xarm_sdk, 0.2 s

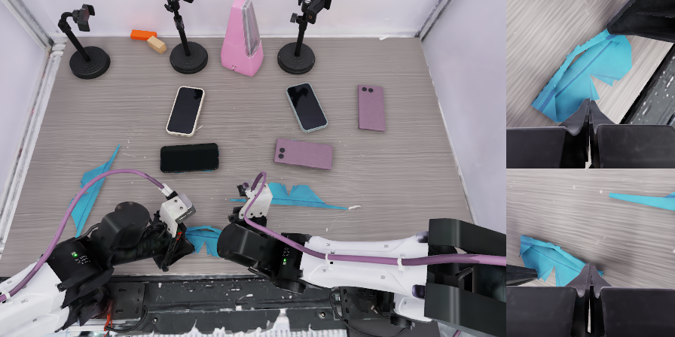R 142 29 24, 58 43 -69, 19 -90 -40, 0. L 109 120 22, 27 -69 -68, -71 -61 34, 0. Camera 15 -13 709, 38 -1 -92, 0 -100 1
right.set_servo_cartesian([142.5, 29.4, 24.4, -150.1, -36.7, -7.3])
right.set_gripper_position(0)
left.set_servo_cartesian([109.5, 119.8, 22.2, 153.3, -40.7, -31.1])
left.set_gripper_position(0)

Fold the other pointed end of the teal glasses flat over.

right.set_servo_cartesian([144.7, 39.6, 21.2, -148.2, -36.8, -8.8])
left.set_servo_cartesian([105.6, 121.5, 18.4, 153.3, -39.5, -31.5])
